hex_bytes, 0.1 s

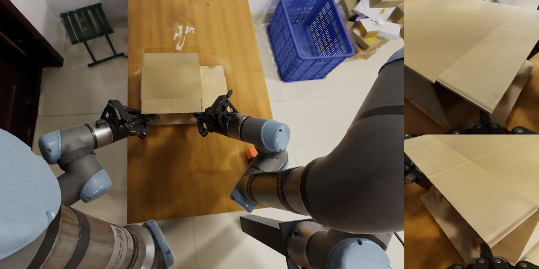R 18 692 283, -65 63 43, 55 0 84, 1. L -138 690 275, 64 57 51, 62 0 -78, 0. Camera 743, 5 95 30, 100 -5 0

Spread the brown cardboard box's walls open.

81782C81F800800800FED8147D881A800800800FE9
